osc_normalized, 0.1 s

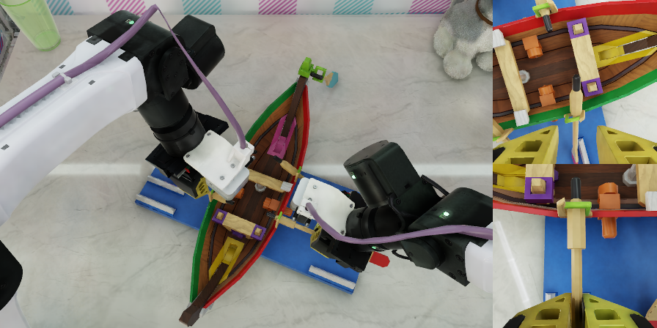R 212 -90 96, 20 49 -85, 92 -38 -1, 6. L 275 73 159, -19 -28 -94, -79 61 -2, 26. Camera 12 2 714, 46 3 -89, 1 -100 -2

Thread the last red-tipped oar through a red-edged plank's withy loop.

[0.010, 0.025, 0.003, 0.000, 0.000, 0.000, 1.00, 0.000, 0.000, 0.000, 0.000, 0.000, 0.000, 0.43]
